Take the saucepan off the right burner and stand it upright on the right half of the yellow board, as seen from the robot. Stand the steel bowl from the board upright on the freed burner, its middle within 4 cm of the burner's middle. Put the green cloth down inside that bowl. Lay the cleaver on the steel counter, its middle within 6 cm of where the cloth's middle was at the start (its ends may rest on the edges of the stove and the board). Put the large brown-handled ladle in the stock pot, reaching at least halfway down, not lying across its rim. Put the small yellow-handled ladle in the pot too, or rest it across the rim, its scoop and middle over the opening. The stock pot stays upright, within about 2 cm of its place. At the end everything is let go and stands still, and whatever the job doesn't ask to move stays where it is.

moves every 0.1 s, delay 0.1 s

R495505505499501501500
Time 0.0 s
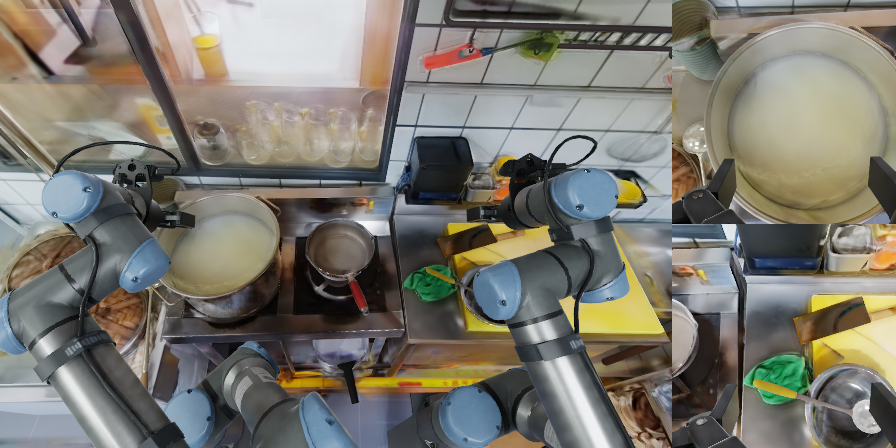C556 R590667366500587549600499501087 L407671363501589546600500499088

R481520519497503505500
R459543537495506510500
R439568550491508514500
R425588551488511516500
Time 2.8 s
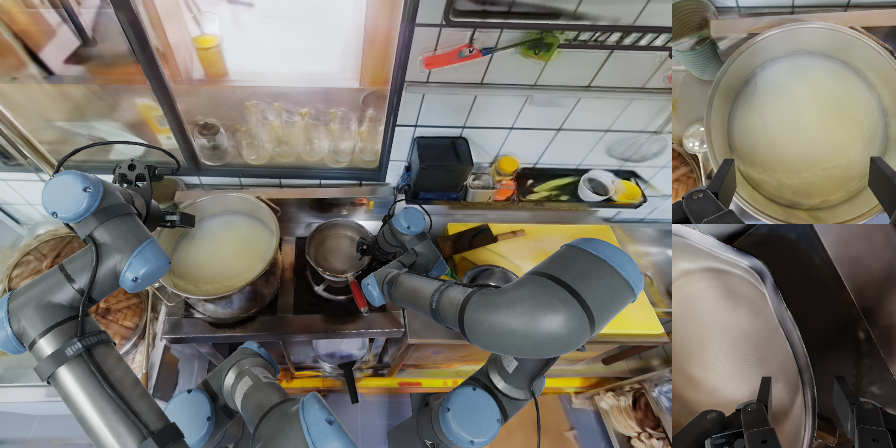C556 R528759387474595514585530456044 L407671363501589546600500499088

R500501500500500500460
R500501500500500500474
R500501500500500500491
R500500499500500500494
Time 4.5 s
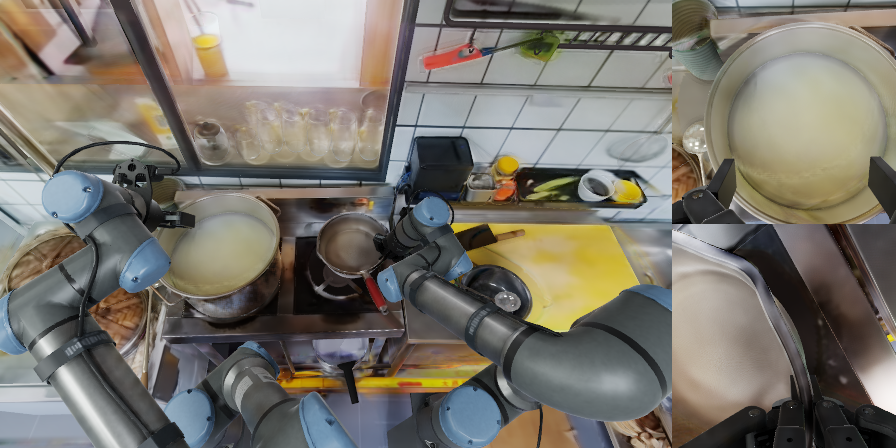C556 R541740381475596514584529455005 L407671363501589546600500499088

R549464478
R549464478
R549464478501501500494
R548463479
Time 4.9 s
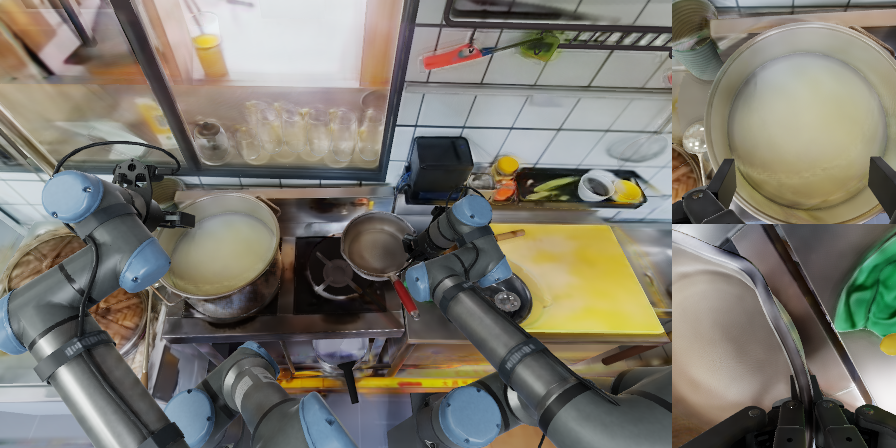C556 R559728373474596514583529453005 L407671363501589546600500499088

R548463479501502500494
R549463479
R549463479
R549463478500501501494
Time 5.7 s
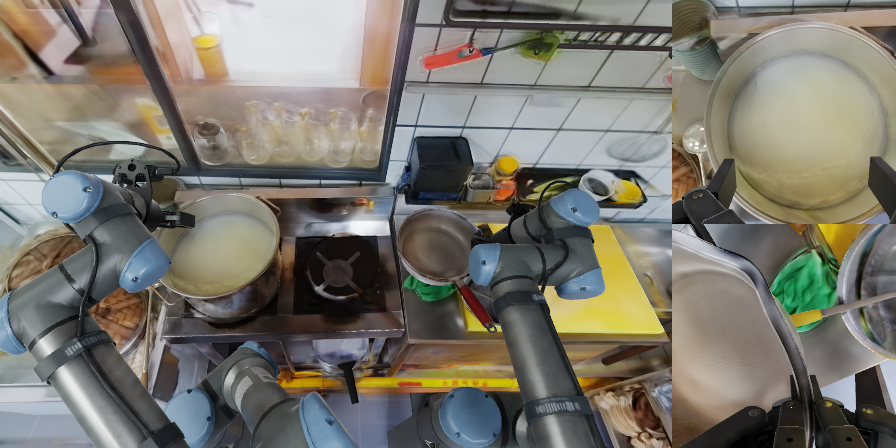C556 R594703357474596515581529450005 L407671363501589546600500499088

R549464478
R549464478501502500494
R549464478
R543468482
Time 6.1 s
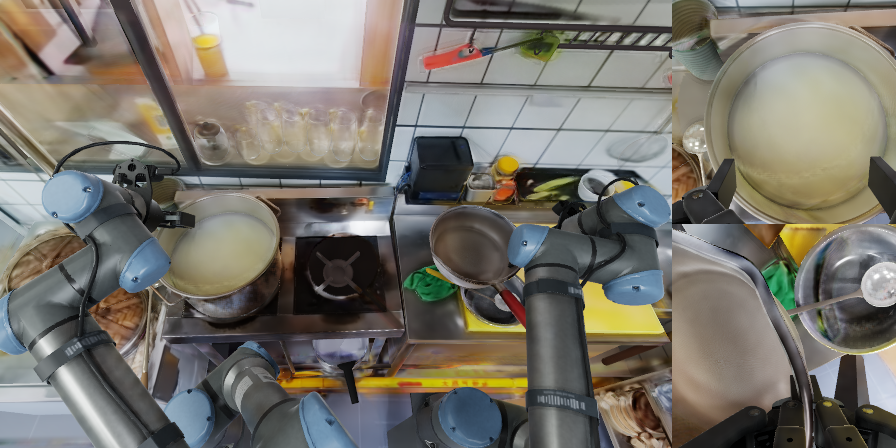C556 R612690349475595516581530449005 L407671363501589546600500499088

R536474484500501500494
R520485492
R509493497
hold
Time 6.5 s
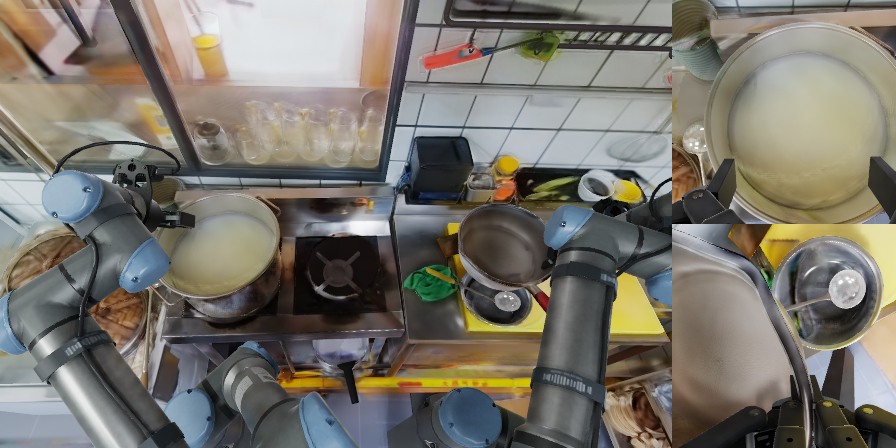C556 R623683344475595516580530448005 L407671363501589546600500499088

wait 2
R503499504
R512500511
R527501522500501500494
R543504533
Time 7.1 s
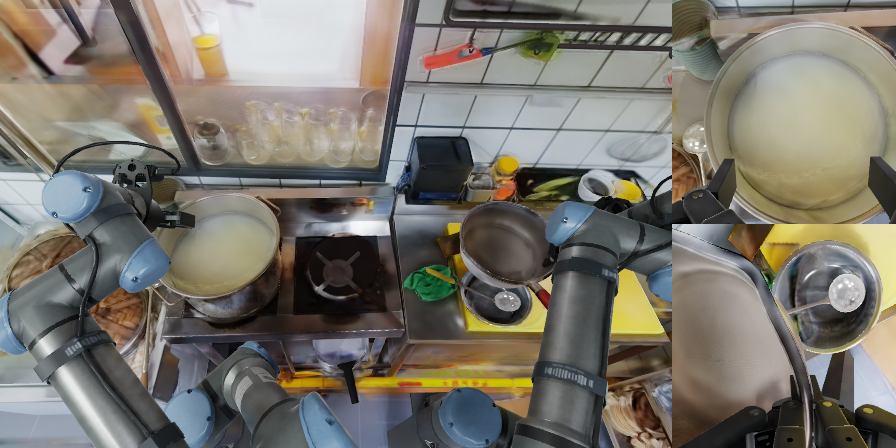C556 R625682346475595516580530448005 L407671363501589546600500499088

R559509541500502499494
R573517546500502499494
R587526547500503499494
R598538544500503500494
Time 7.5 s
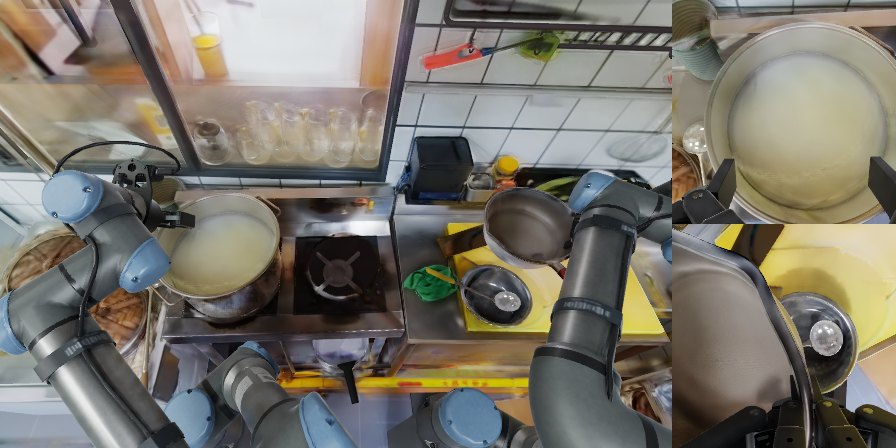C556 R647686361476596517579529446005 L407671363501589546600500499088

R608550538500503500494
R614562530500503501494
R615572520
R612581508500503501494
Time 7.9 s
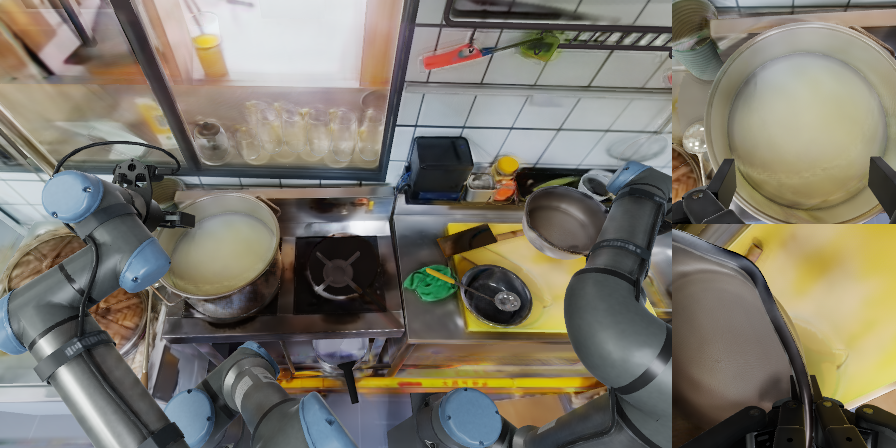C556 R685705375476596518577529443005 L407671363501589546600500499088

R605585497
R594585488500503500494
R580579482
R564570480500502500494
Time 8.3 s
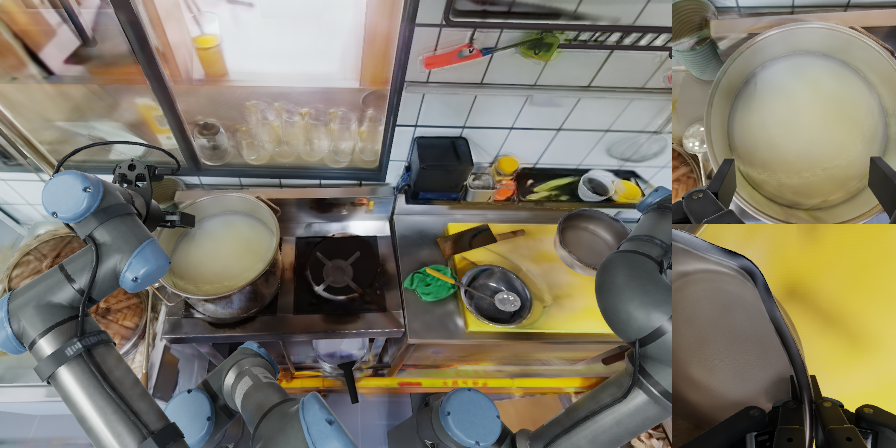C556 R722734374476595518575530441005 L407671363501589546600500499088

R547554482
R528534488
R513515494
R503504498
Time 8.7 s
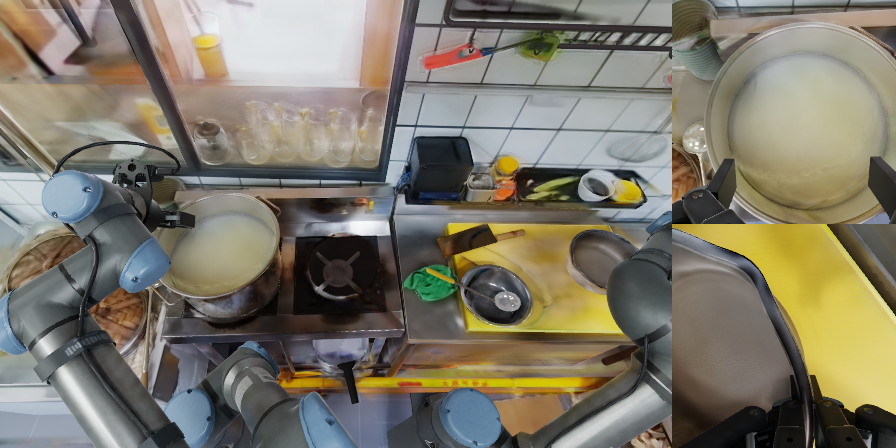C556 R738752369477595519574530440005 L407671363501589546600500499088

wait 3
R500506498500501501494
R500512498
R501517499
R500513499
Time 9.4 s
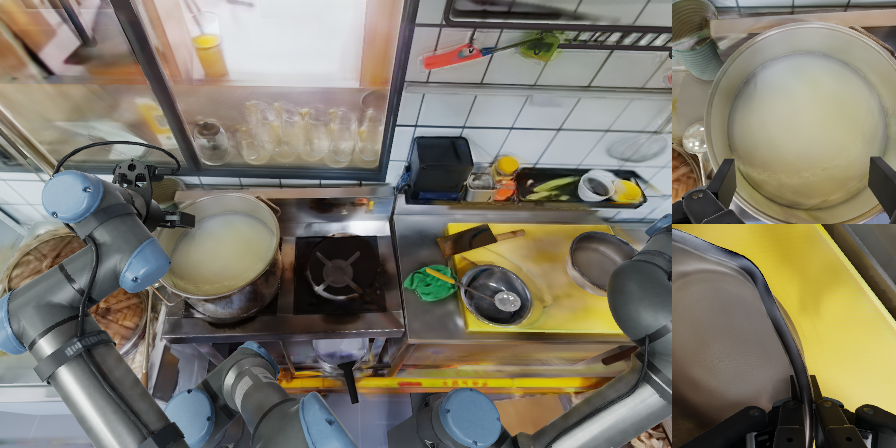C556 R738755368476595519574530440005 L407671363501589546600500499087

R500509499
R499506499
R500504500500501500539
R500502500499501500539
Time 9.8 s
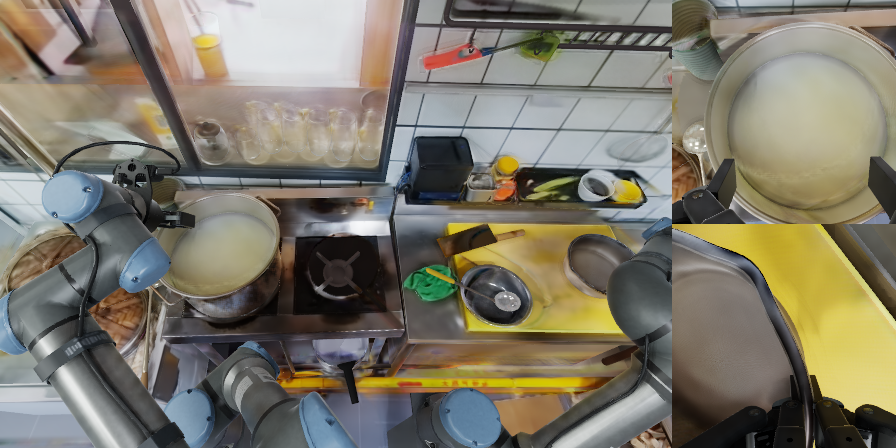C556 R738758368476595519574530440005 L407671363501589546600500499087

R500501500499501500539
R500501500499500500526
R499501500500500500512
hold
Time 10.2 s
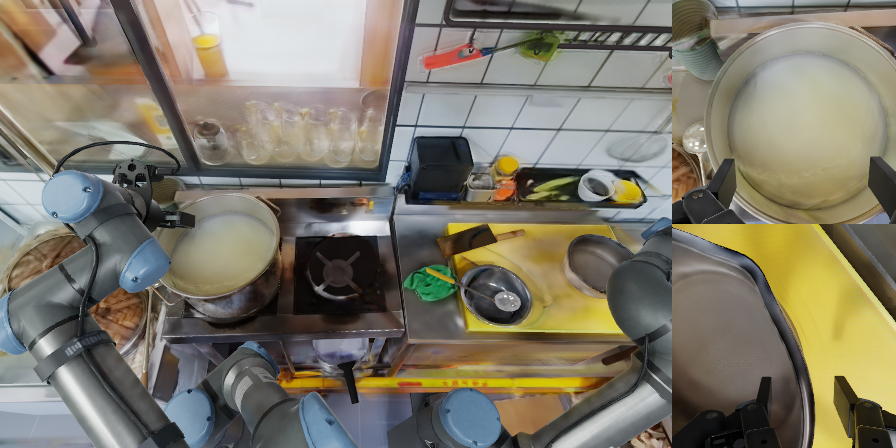C556 R738758368477595519573530439045 L407671363501589546600500499087

hold
hold
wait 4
R505481497
R509463493
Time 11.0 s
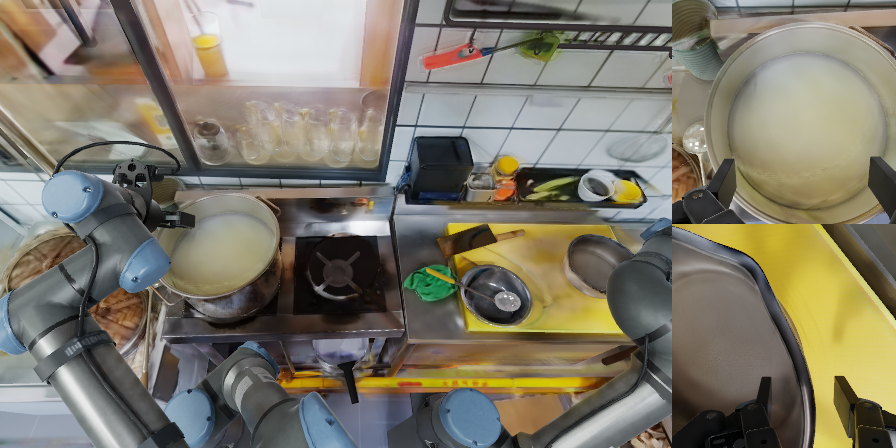C556 R738758368476595519573530439045 L407671363501589546600500499087

R510451492
R507455494
R503473497
R502488498
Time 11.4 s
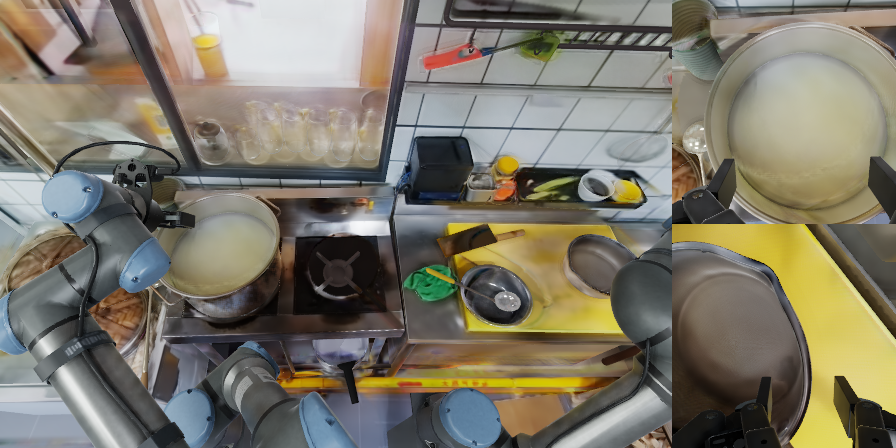C556 R741743366476595519573530439045 L407671363501589546600500499087

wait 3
L501500502
L505499506499504500500
L510498513497508501500
L516497521496513501500
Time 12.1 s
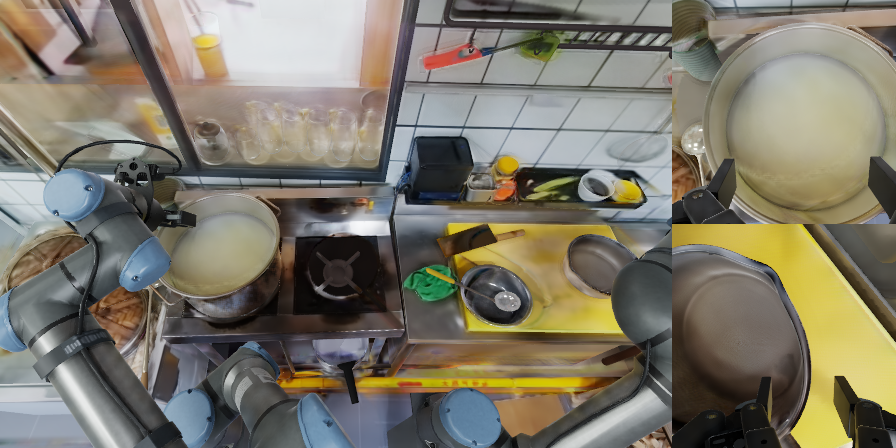C556 R741741366477595519573530439045 L408671364502589545600500497087

L524498529495516502500
L532499536494520502500
L542501543492523503500
L552505548492526504500
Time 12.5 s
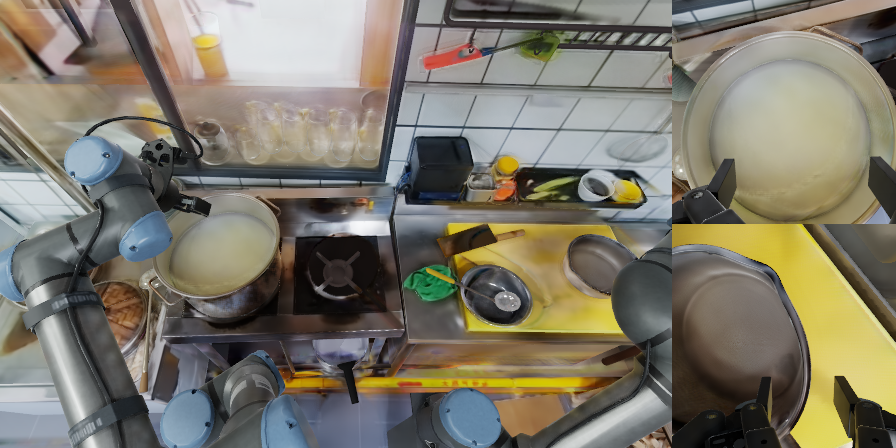C556 R741741366477595519573530439045 L417670375508592538597501476087

L565511551492528505500
L579517552492530506500
L594523551491532506500
L609530546491533507500
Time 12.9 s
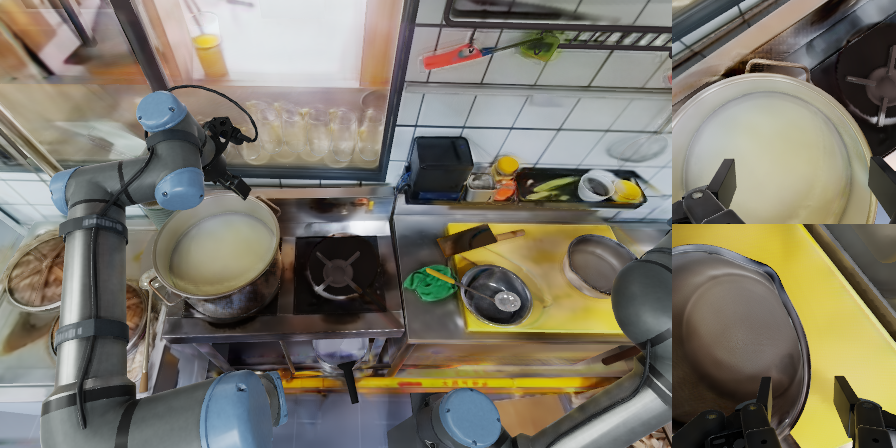C556 R741741366477595519573530439045 L441674393514596524583502444087

L622538537492534508500
L633545524493534510500
L641551511494535510500
L646556495495534510500
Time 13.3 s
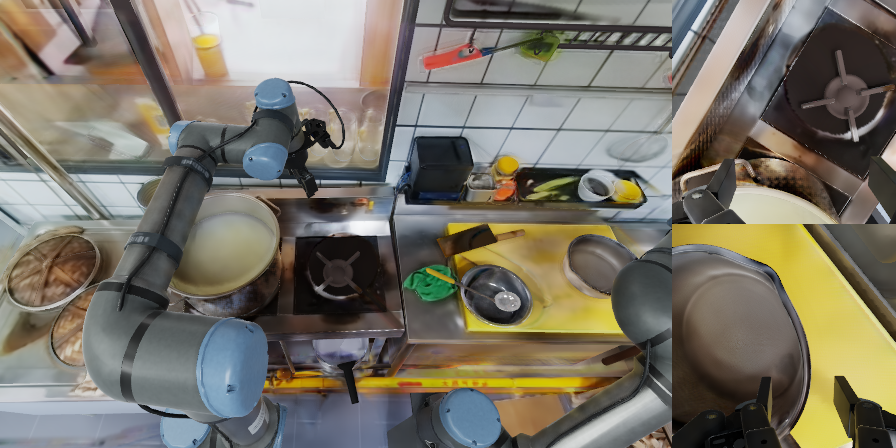C556 R741741366477595519573530439045 L485688406510599509552502414087

L594538492497522506500
L593539481498521506500
L599544471498523507500
L590540472498520506500
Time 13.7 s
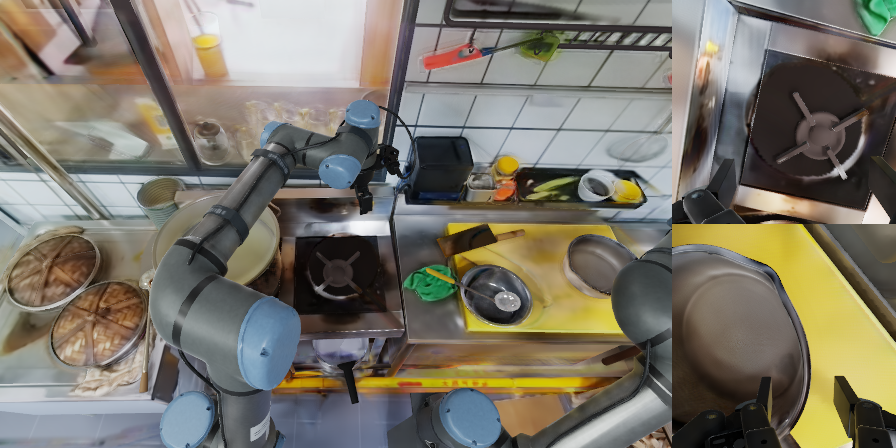C556 R741741366477595519573530439045 L524703402503600503522502403087

L581541466499518506500
L581543458500518506500
L605557439500525508500
L586551441500521507500
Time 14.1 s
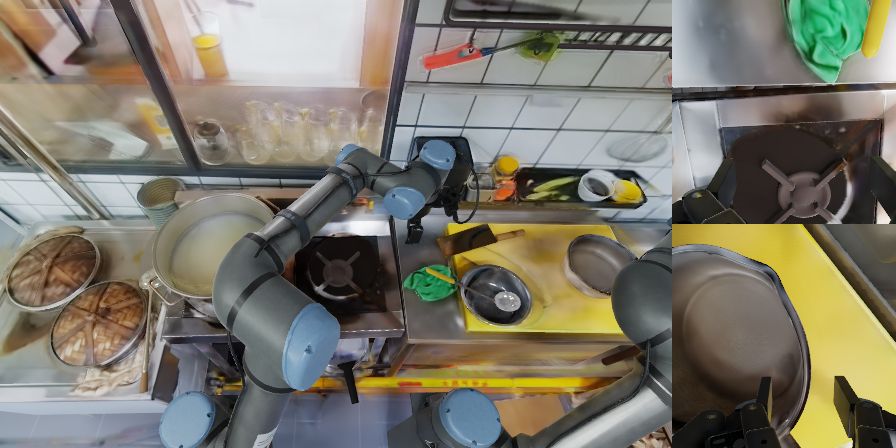C556 R741741366477595519573530439045 L558720388495600502496501400087

L568542447500517506500
L548531459500512504500
L529520473500508502500
L512510488500504501500
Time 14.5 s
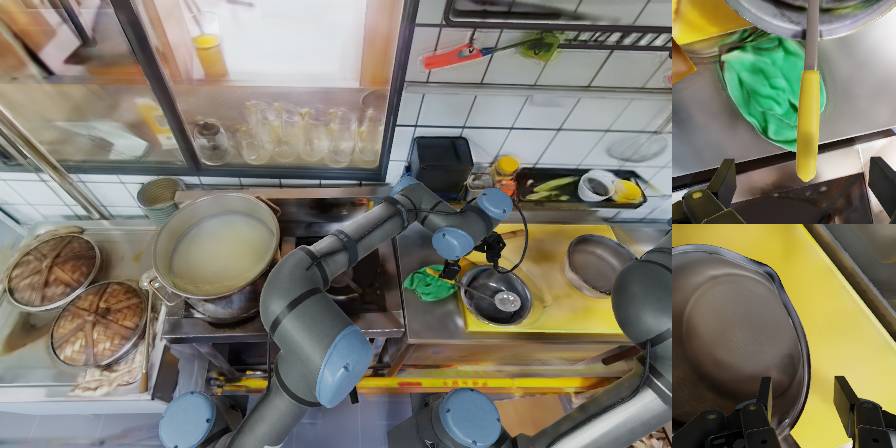C556 R741741366477595519573530439045 L581734371489599503476500403087

L504503497
hold
hold
hold
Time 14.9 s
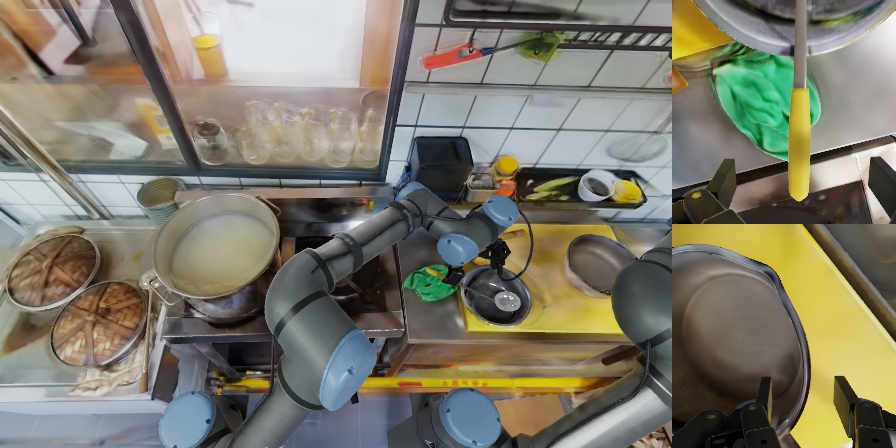C556 R741741366477595519573530439045 L583735369488599504474500403087

L498506500499500500460
L495511501499501500460
L493516501499501500460
L492515502500501500473
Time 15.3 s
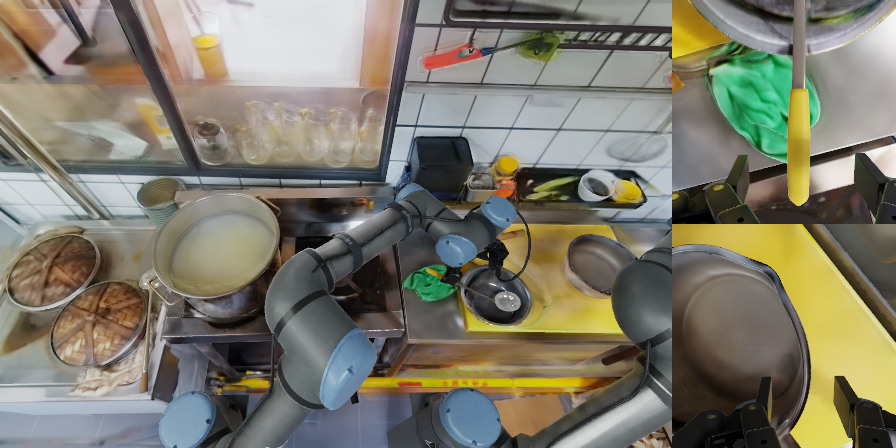C556 R741741366477595519573530439045 L582738369488599503473499404065

L493513501500501500488
L494513502
L496512501
L497513501
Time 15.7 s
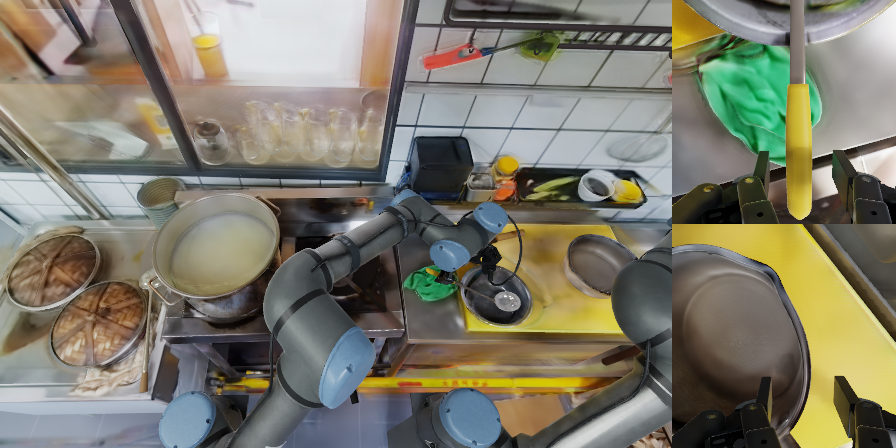C556 R741741366477595519573530439045 L580743369488599503472499404045

L497515501
L498514501
L498508501500500500460
L499503500500500500460
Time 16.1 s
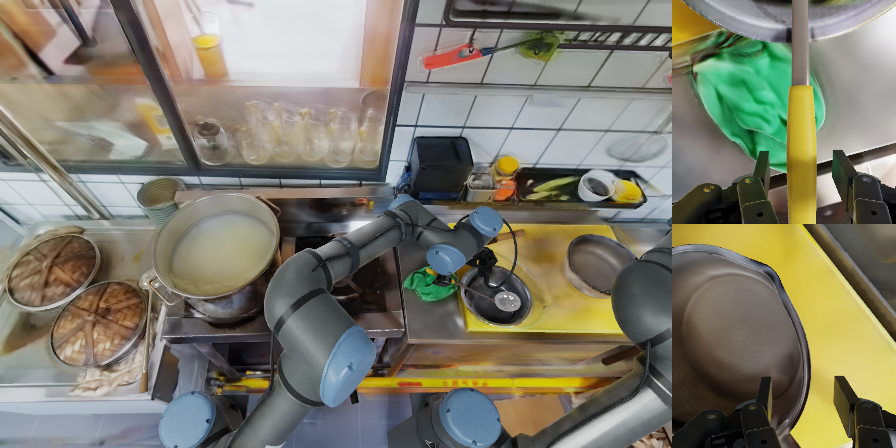C556 R741741366477595519573530439045 L579748369488599503472499404045

L499501500500500500460
L499500501500500500471
L499500501500500500480
L499500501500500500481
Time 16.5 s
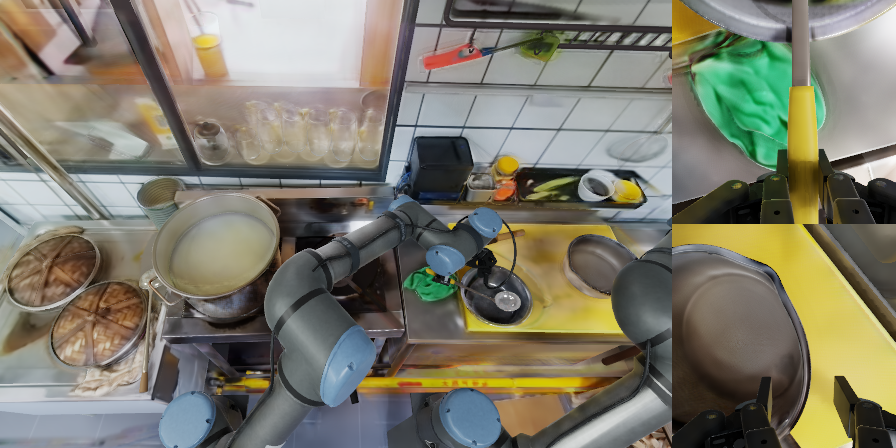C556 R741741366477595519573530439045 L579748369488599503472499404020

L500500500500500500481
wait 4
L500486500
L500472500
L501456500
L501451501
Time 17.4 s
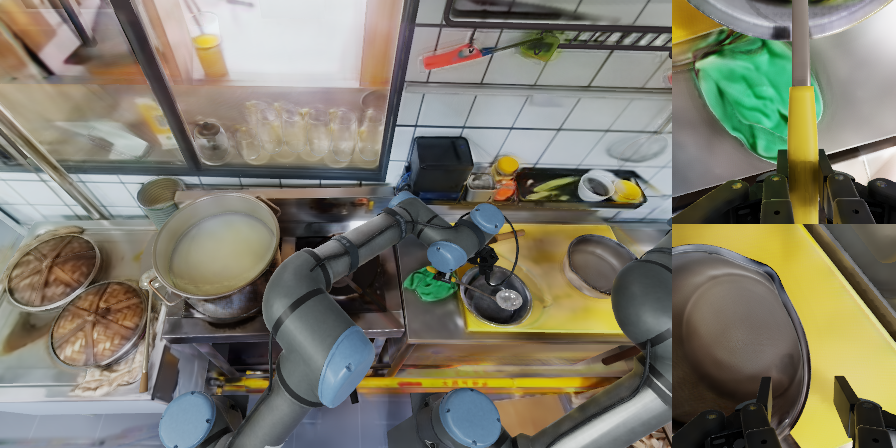C556 R741741366477595519573530439045 L579743369488599502472499404020

L501455501
L500462500
L500479500
L500490500
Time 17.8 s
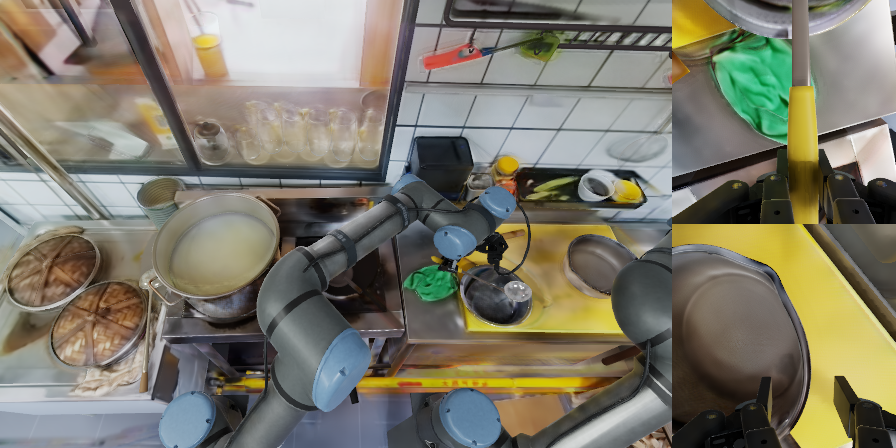C556 R741741366477595519573530439045 L579728369488599503472499404020

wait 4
L496497505
L484492518
L463485537
L440478554501500500490
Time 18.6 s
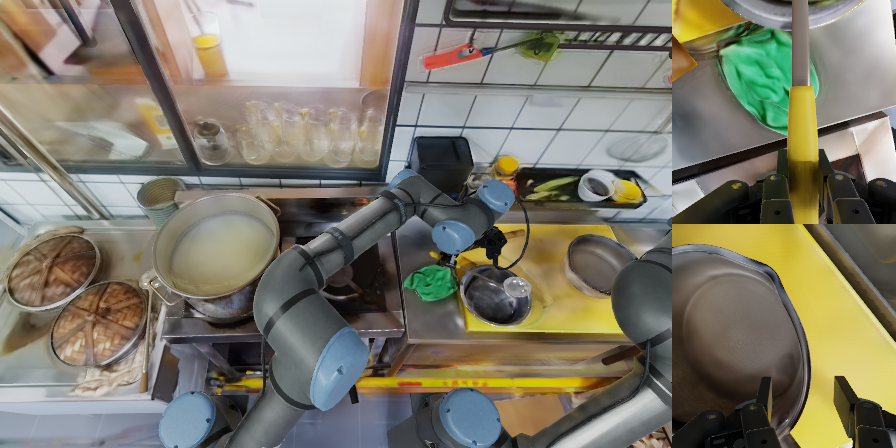C556 R741741366477595519573530439045 L576725373488599503472500404020

L418472566502501499490
L399466572503501499490
L379463573503501500490
L363461568503501501490
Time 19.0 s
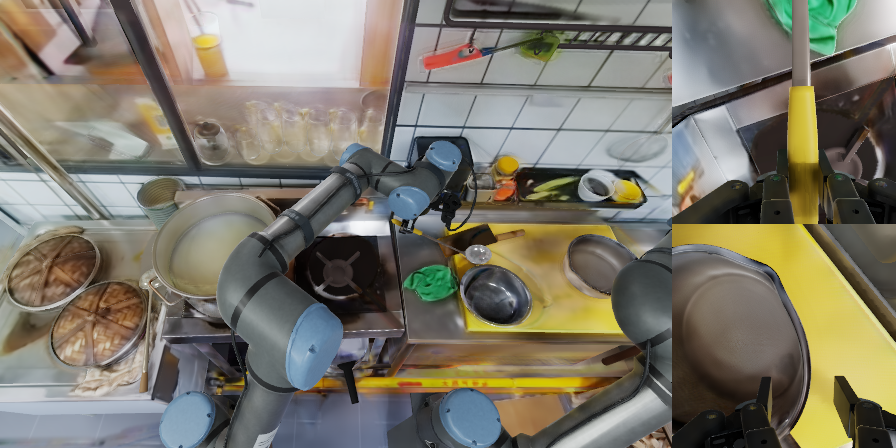C556 R741741366477595519573530439045 L545715396489599506471502404020

L408475541
L400476533502501501490
L385474527502501502490
L393477524
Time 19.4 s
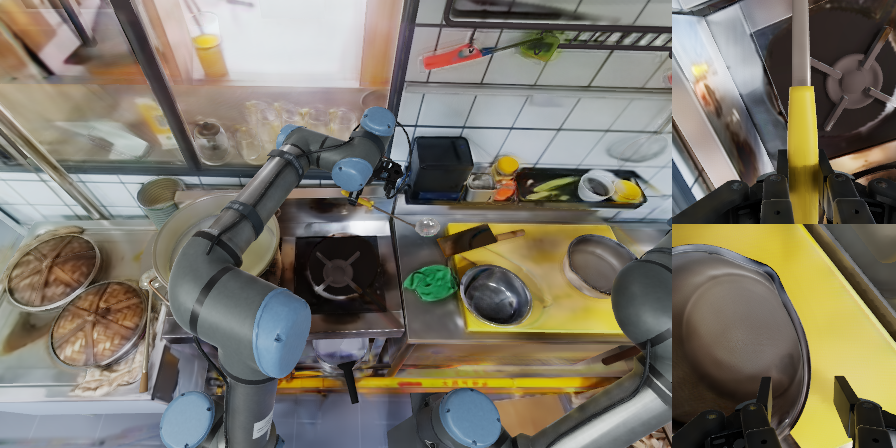C556 R741741366477595519573530439045 L506705413488599509470505405020

L395477512501501503490
L384478503501501504490
L395480502501501504490
L402482491501501503490
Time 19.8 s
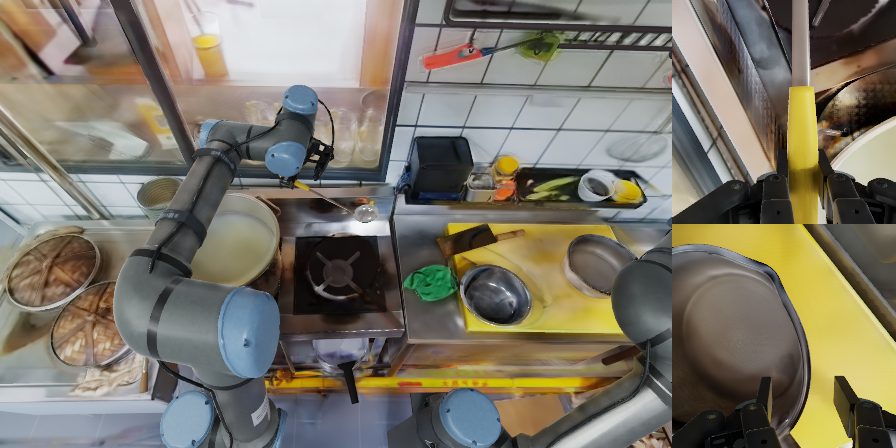C556 R741741366477595519573530439045 L463695417484598511469505405020

L398483481501501504490
L363479468500500506490
L381483461500500506490
L398487457499500505490
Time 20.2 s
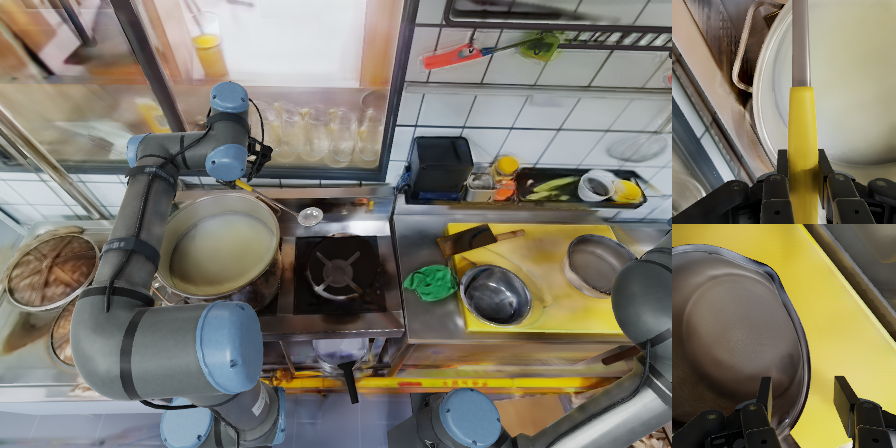C556 R741741366477595519573530439045 L424689409479597512467504406020

L417490456499500505490
L435493461498500504490
L454495469499500503490
L473498481
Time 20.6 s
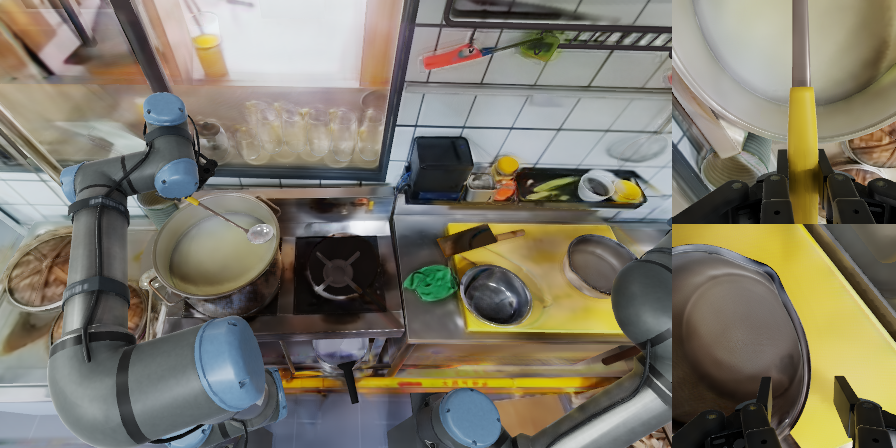C556 R741741366477595519573530439045 L395685394473596510467501405020

L489500491
L498501498
hold
hold
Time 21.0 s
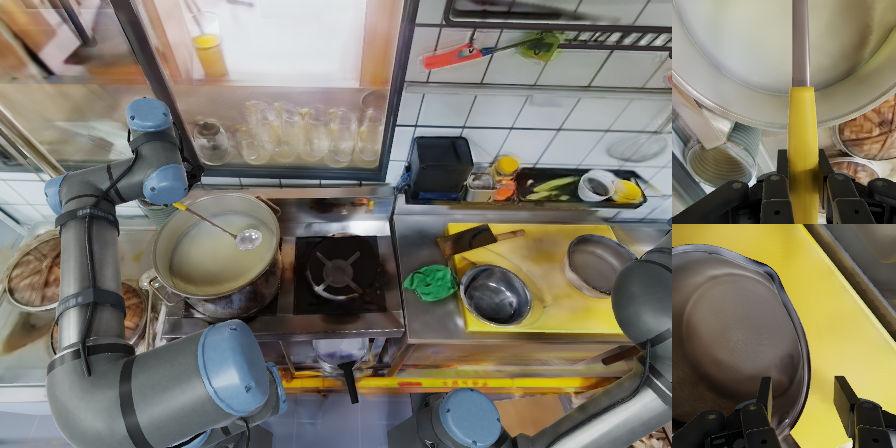C556 R741741366477595519573530439045 L390685391472596510467501406020

hold
L499508502
L497529507
L495557511
L496582511
L498595506
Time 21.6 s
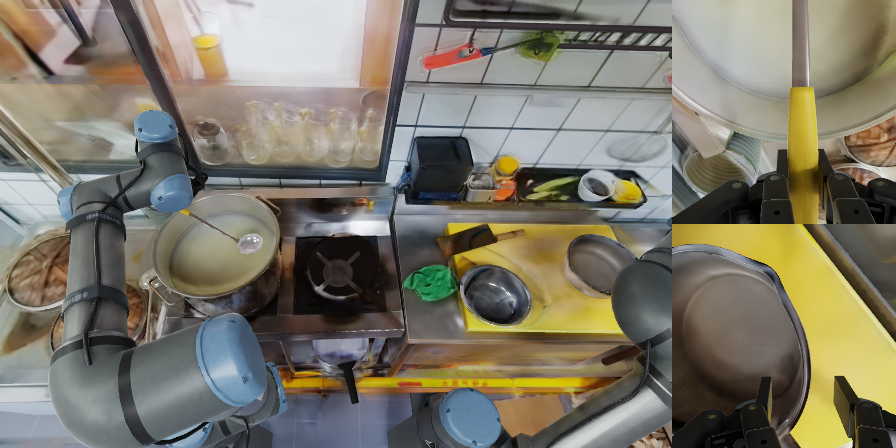C556 R741741366477595519573530439045 L389697393472595511467501406020

L501597499
L503589492
L505572489
L504547490
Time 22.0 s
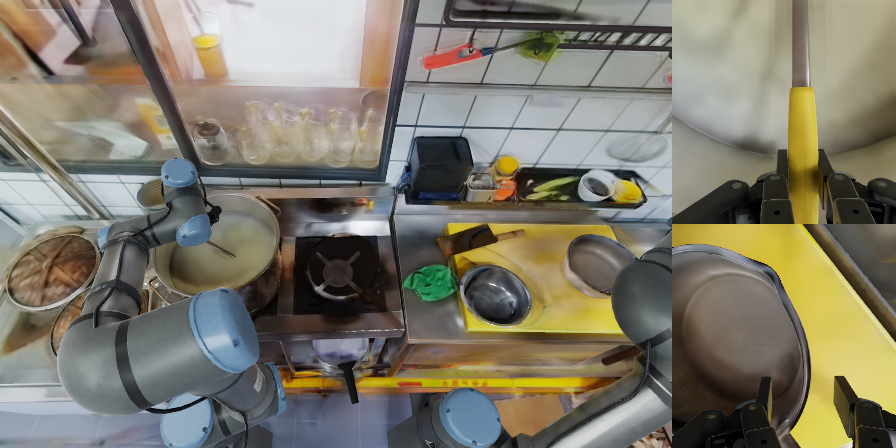C556 R741741366477595519573530439045 L390729393472595510467501406020

L502522495
L501506498
hold
hold
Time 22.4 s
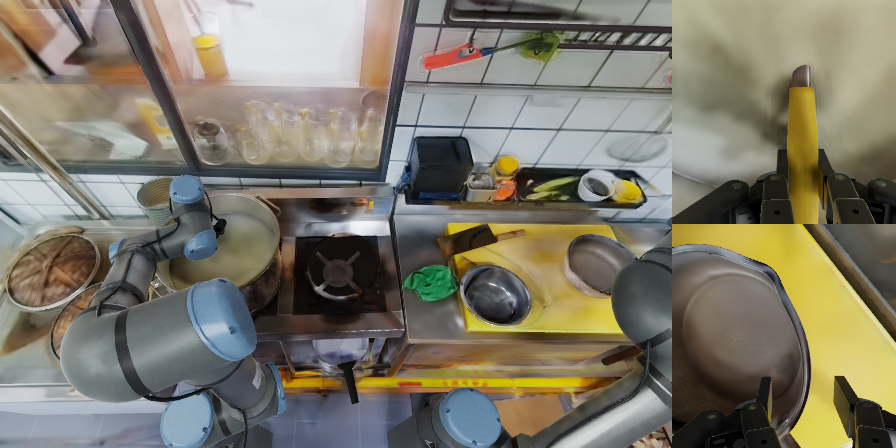C556 R741741366477595519573530439045 L390738391472596510467501406020

hold
L500505500499500501490
L500510500
L500511500
L500509500
L500504500499500500521
L501503500499500500521
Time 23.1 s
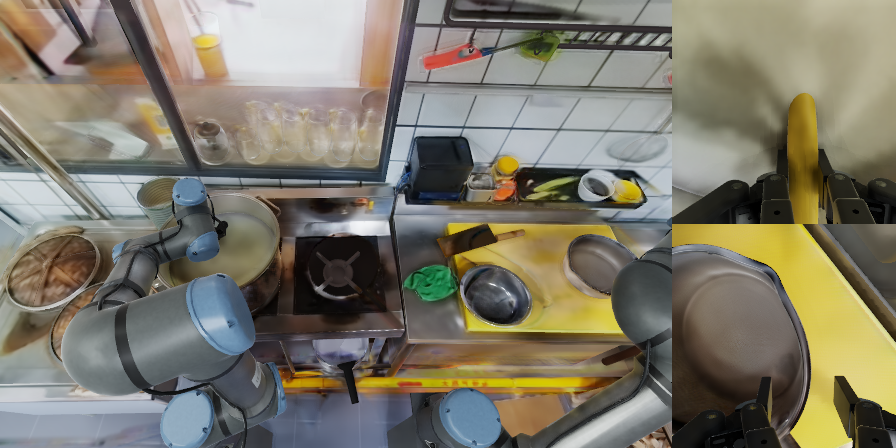C556 R741741366477595519573530439045 L390741391471595510467500406020

L500501500500500500521
L500500501500500500513
hold
hold
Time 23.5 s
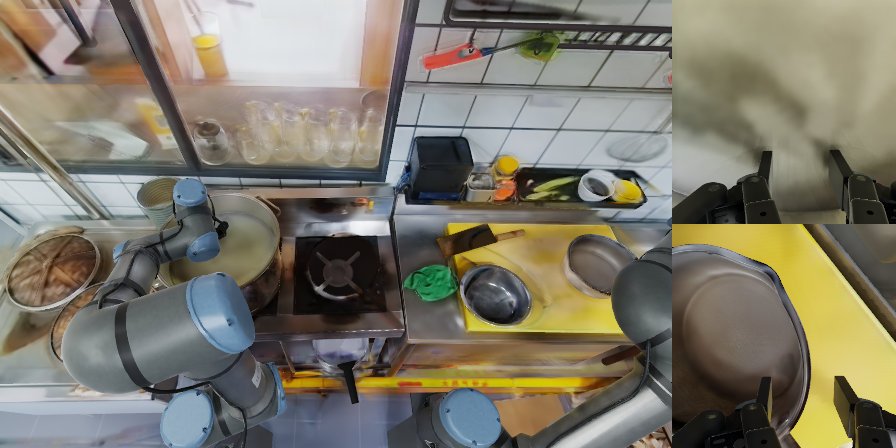C556 R741741366477595519573530439045 L391741391472595509467499406040

hold
hold
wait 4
L504484497
L509467495
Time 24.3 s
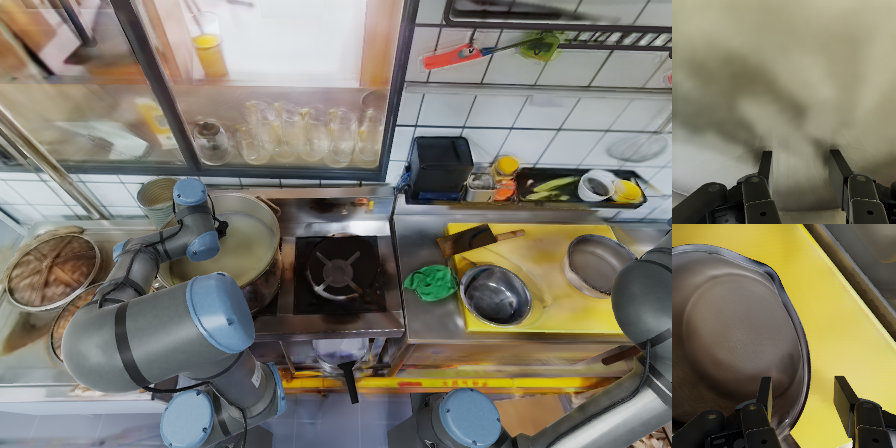C556 R741741366477595519573530439045 L391741391472595509467499406040

L506455487501496499500
L499457480502492498500
L487462467504486497500
L481464460504482496500
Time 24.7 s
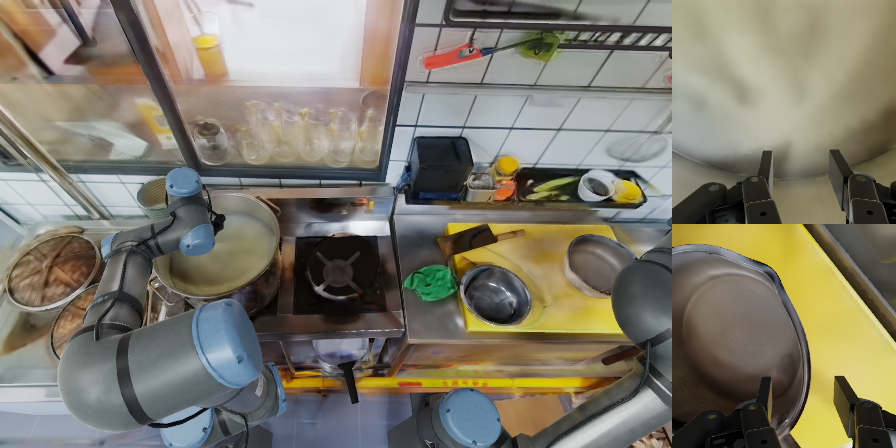C556 R741741366477595519573530439045 L392727386473596508473500404040

L476467454504480496500
L476467454504479495500
L476467453505480496500
L477466453505479495500
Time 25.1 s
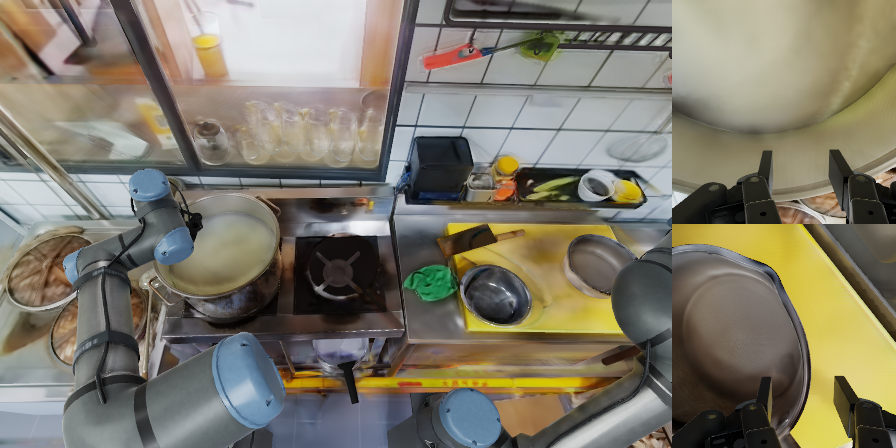C556 R741741366477595519573530439045 L384715370476597507497506400040

L477466453504480496500
L476466454504479495500
L479471460503483496500
L482475467503485497500
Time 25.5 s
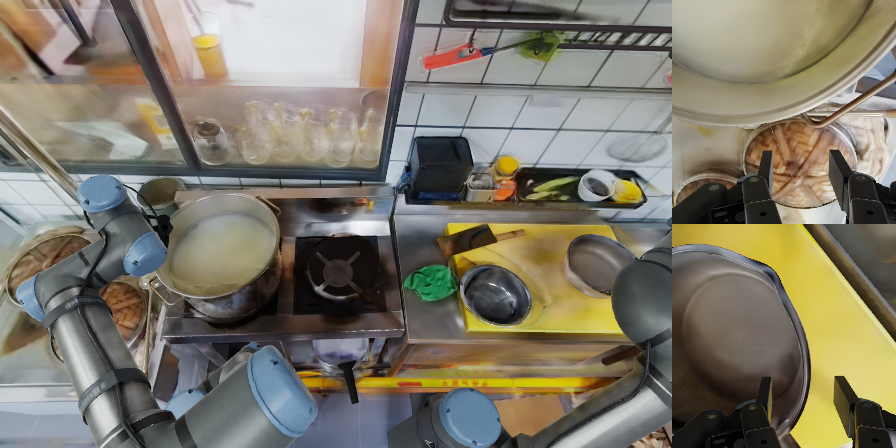C556 R741741366477595519573530439045 L376703353480598506523511403040

L491486482502492499500
L496493492501496500500
hold
hold
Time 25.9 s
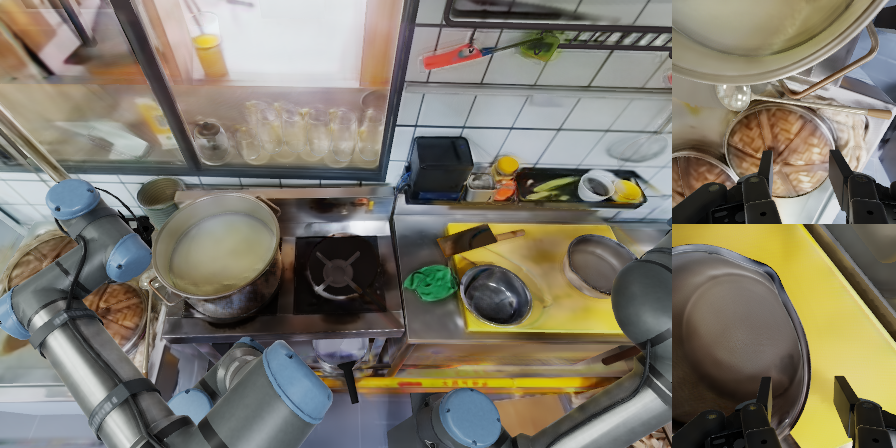C556 R741741366477595519573530439045 L372698347481598506533512406040

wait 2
L496506500501497499500
L486522498502490497500
L473546494504479495500
L463569487506469492500
L459586478508460491500
L461596468509454489500
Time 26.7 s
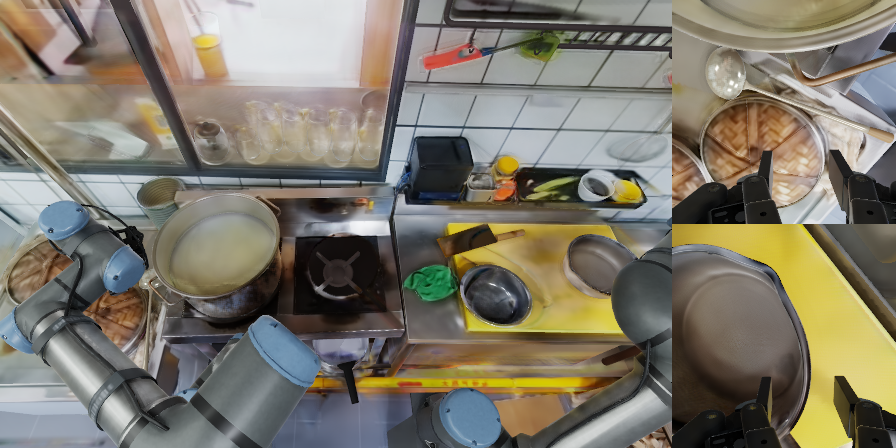C556 R741741366477595519573530439045 L362716344486599507558514420040

L470599460510450489500
L482595455510449489500
L494587455510451489500
L504574460509455490500
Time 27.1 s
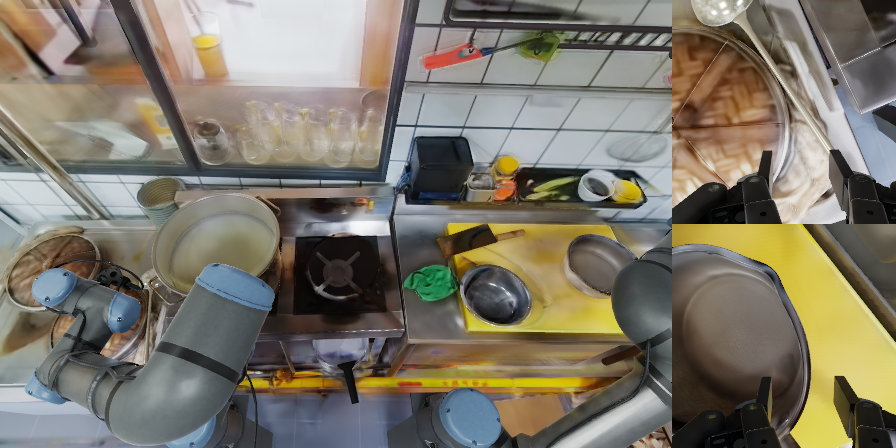C556 R741741366477595519573530439045 L353750330493599513595511470040

L511559467508461491500
L513542476506469493500
L509524486504481496500
L504511494502491498500
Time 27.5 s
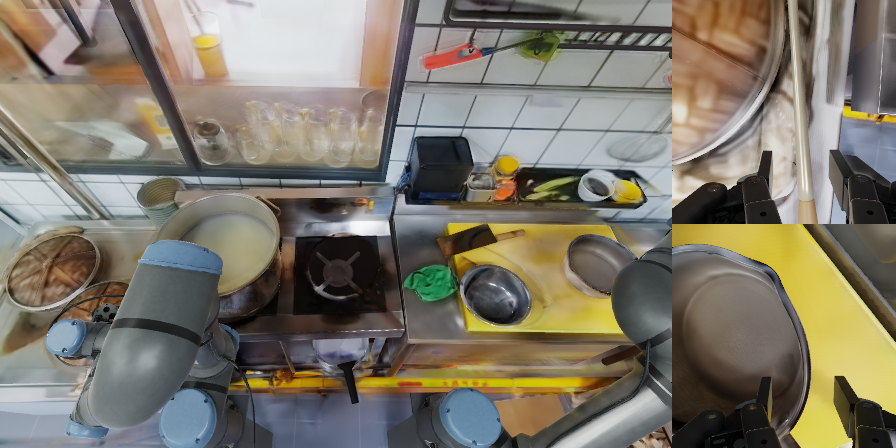C556 R741741366477595519573530439045 L356770319496598519599501516040

L501503499
hold
hold
hold
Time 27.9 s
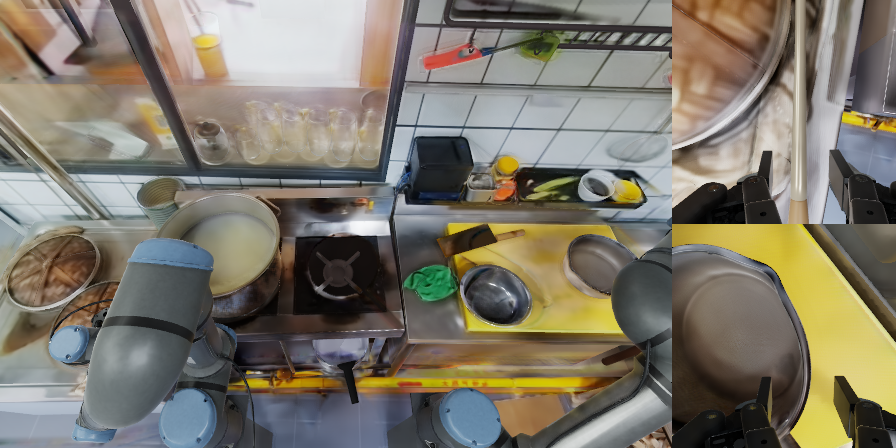C556 R741741366477595519573530439045 L356772318496598520598500521040

L500505502
L501511504500501500500
L501516505500502501500
L502517505
L501511503
